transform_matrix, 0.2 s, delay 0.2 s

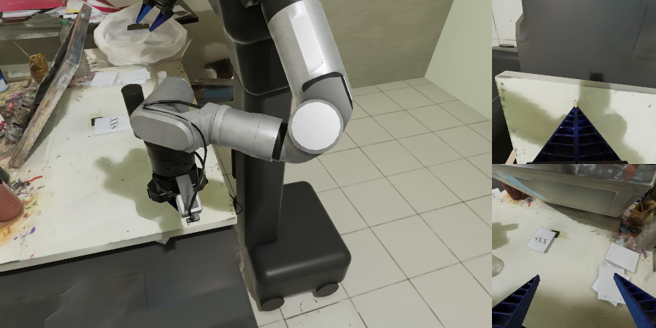R 242 -415 312, 75 32 -58, 39 -92 -1, 103. L 219 282 116, 0 0 -100, 99 16 0, 2. Camera 206 807 701, -19 -73 -66, -97 26 0
right matrix: 0.539 0.389 0.747 0.242 0.221 -0.921 0.320 -0.415 0.813 -0.008 -0.583 0.312; gripper: 0.103
left matrix: -0.156 0.988 -0.002 0.219 0.988 0.156 -0.005 0.282 -0.004 -0.003 -1.000 0.116; gripper: 0.002

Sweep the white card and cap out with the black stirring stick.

left matrix: -0.257 0.965 0.056 0.268 0.966 0.257 0.012 0.360 -0.003 0.057 -0.998 0.114; gripper: 0.000
